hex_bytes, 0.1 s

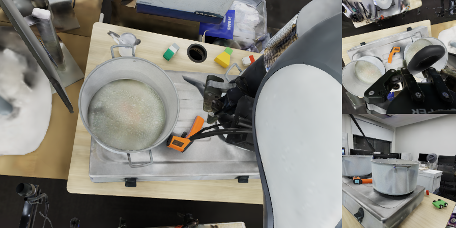R 177 378 99, -6 99 -9, -97 -3 26, 34. Camera 983, 23 94 26, 97 -23 0

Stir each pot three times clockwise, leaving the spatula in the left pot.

8268B381380F8097A8FFF
